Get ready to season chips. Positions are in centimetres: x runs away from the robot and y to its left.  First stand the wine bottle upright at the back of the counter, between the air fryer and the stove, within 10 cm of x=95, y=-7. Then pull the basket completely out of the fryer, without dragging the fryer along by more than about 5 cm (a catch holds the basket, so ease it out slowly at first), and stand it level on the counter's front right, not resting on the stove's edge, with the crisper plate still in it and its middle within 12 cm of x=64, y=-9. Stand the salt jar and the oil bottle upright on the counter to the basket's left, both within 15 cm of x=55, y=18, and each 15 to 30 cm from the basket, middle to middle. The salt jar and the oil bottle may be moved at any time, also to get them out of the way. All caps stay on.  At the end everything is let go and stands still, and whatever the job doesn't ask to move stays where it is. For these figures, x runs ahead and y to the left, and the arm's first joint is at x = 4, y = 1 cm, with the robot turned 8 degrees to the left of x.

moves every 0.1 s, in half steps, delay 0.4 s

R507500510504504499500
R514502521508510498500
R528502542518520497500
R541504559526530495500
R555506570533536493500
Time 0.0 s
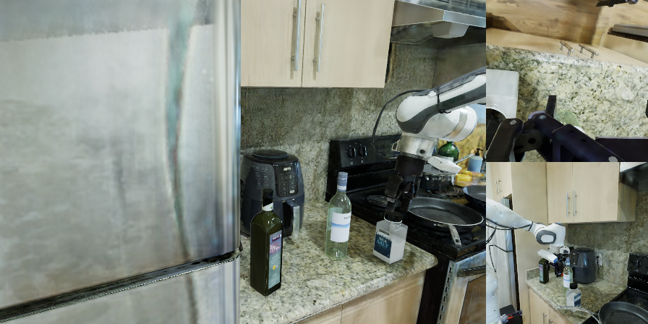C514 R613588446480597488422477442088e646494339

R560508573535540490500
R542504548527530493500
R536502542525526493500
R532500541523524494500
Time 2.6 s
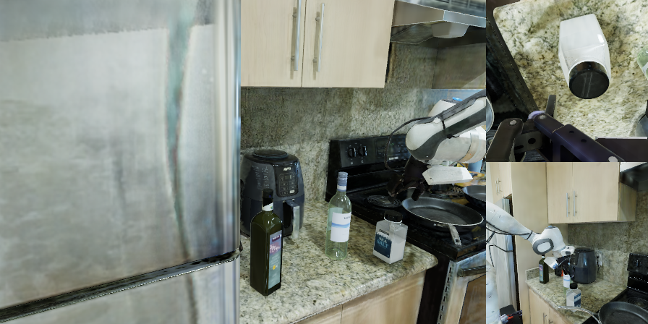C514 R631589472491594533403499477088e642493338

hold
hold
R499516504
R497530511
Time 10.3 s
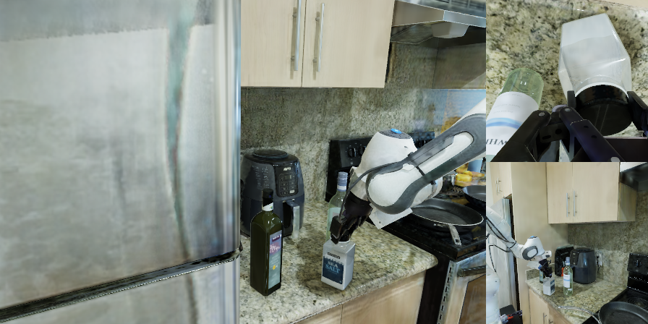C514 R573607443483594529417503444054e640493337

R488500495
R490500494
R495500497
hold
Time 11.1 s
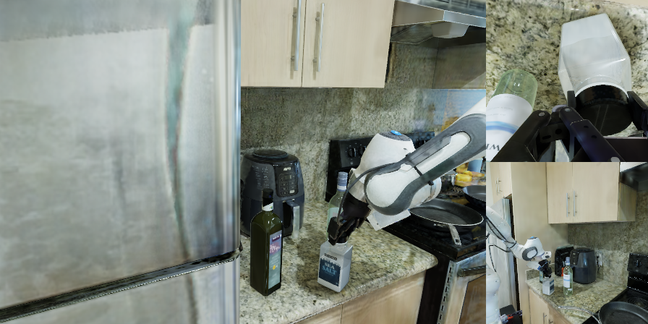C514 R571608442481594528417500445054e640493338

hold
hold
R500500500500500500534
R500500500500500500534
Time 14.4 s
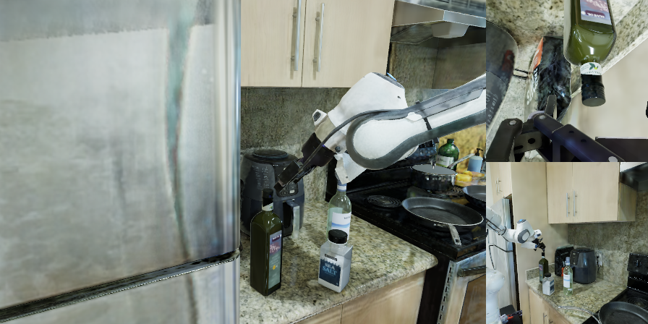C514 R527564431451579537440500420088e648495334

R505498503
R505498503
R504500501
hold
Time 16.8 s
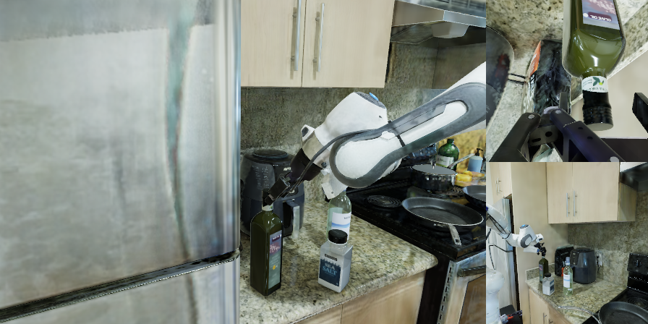C514 R521575436451579537440500420067e638492342

R482506511500500500460
R486504508500500500460
R488504508500500500460
R488504508500500500460
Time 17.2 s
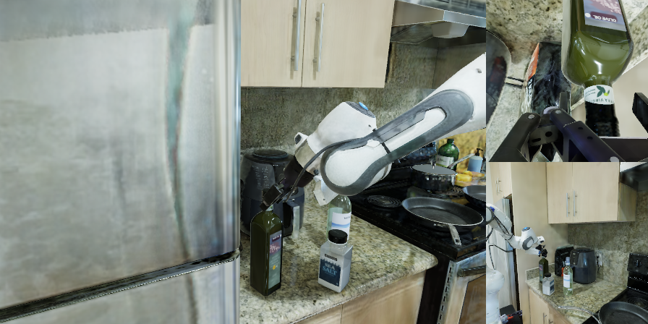C514 R518579438451579537440500420067e634492346

R490504507500500500460
R491504505500500500465
R495504504500500500471
R496504501500500500471
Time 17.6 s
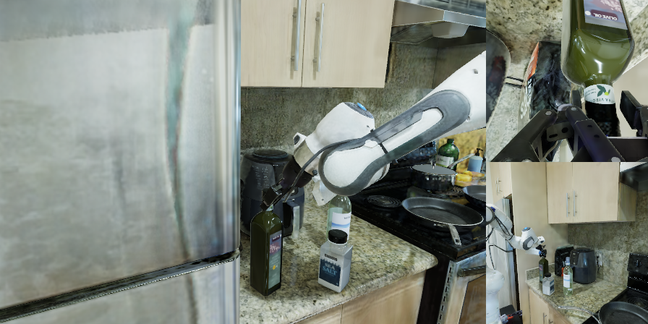C514 R518579438451579537440500420040e633492347

R498492501500500500471
R499480498
R499462498
R501444498
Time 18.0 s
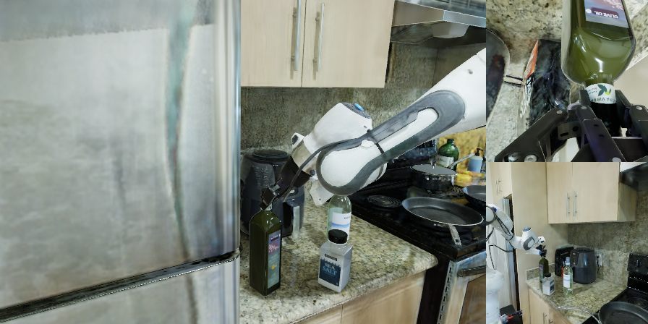C514 R516579439451579537440500420029e632491348

R501444498
R500444500
R500444500
R501444502505500503490
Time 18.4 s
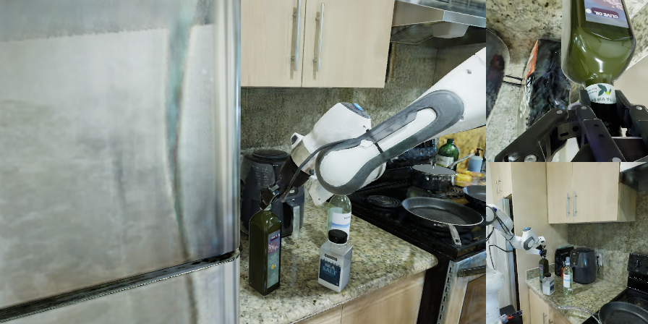C514 R516579439452580536440500420029e632491348

R501444502505500505490
R501444502505500505490
R501446502505500505490
R502452501505500505490
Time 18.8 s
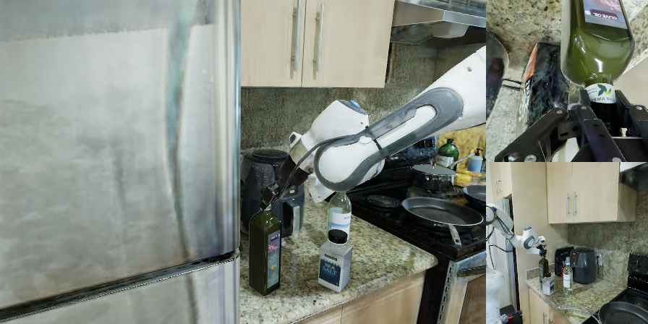C514 R516579439453581535440499420029e632491348

R504466501
R504484499
hold
R500510500
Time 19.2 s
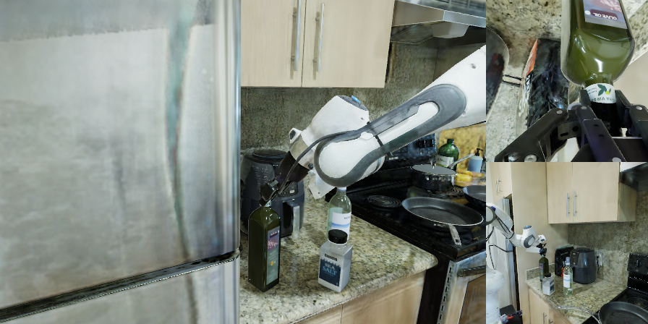C514 R516575439452580536440500420029e633492347

R501514502
R501512502
R499510502
R512506505498504501490
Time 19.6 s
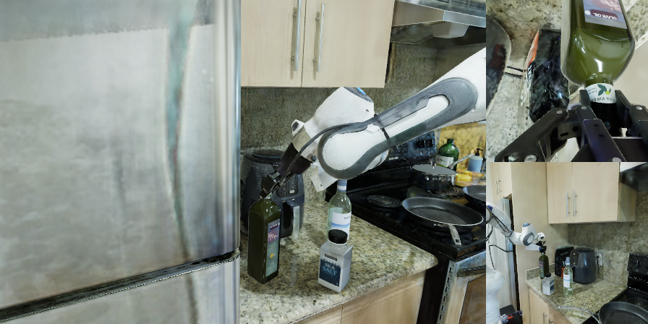C514 R516570439451579537440501420029e635492345

R525504508501506502490
R552502515501510502490
R577500516502512501490
R571494509502510501490
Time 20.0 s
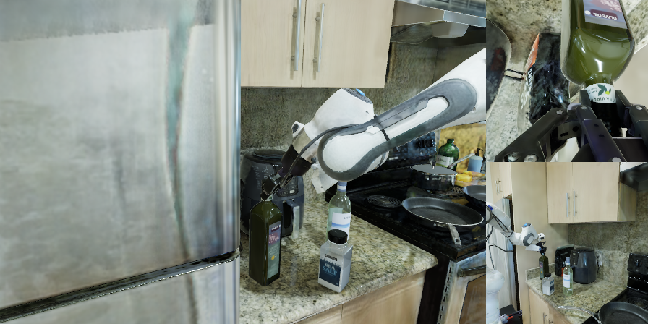C514 R517572439452579537440500420029e635492345

R581490507503512503490
R582490502503512503490
R581490500503512503490
R570492499502510501490
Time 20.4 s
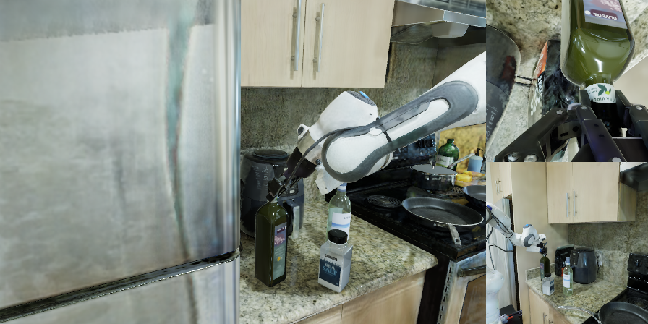C514 R524574442454580538436500423029e637492343

R555502497502508501490
R542512495
R531516493
R524516496
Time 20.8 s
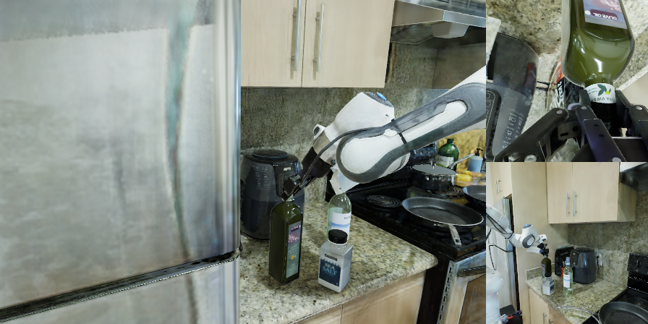C514 R533574444456580541432500427029e641493339

R518510499503502503490
R512502499505502503490
R506500498505500503490
R504502499505500503490
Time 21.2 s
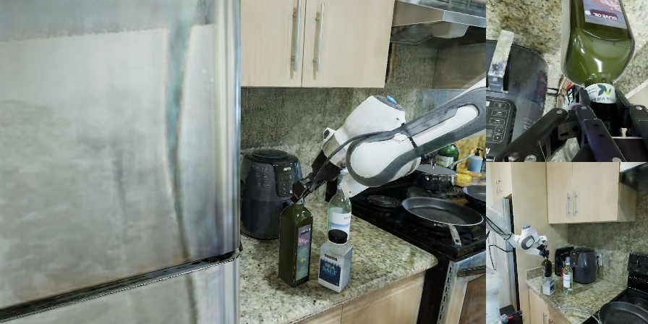C514 R540577444458581542429500429029e643494336

R502508499
R502512499
R503512497
R503512497
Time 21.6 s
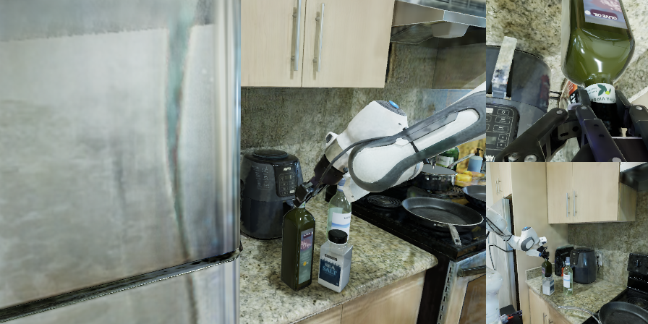C514 R541579444458580542429500430029e643494337

R503512497
R503512495
R503512495
R503512495
